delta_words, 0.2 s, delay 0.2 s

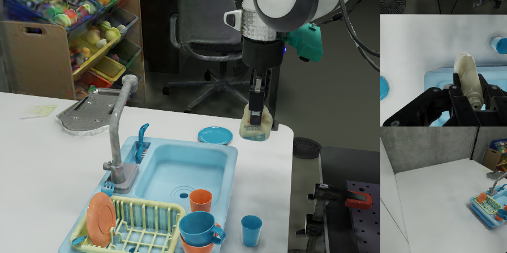R 133 414 734, -1 100 -1, -23 -1 -97, 26. Camera 640, 0 51 86, 100 0 0

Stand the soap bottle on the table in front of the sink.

R right 19 down 51 near 47 ccw 2 tipright 1 close 26
